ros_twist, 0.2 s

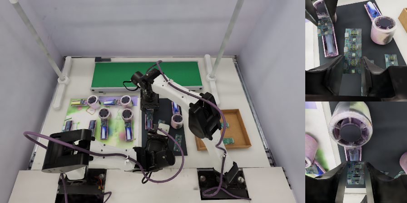R 302 18 75, 15 -1 -99, 3 -100 1, 27. L 183 -29 88, 94 -19 -28, -20 -98 -1, 28. Camera -113 9 851, 52 0 -86, 2 -100 2

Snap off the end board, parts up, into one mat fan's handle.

right_twist: {linear: {x: 0.001, y: 0.003, z: 0.000}, angular: {x: 0.01, y: -0.03, z: 0.01}}
right_gripper: {position: 0.000}
left_twist: {linear: {x: 0.001, y: -0.004, z: 0.004}, angular: {x: 0.00, y: 0.02, z: -0.01}}
left_gripper: {position: 0.000}
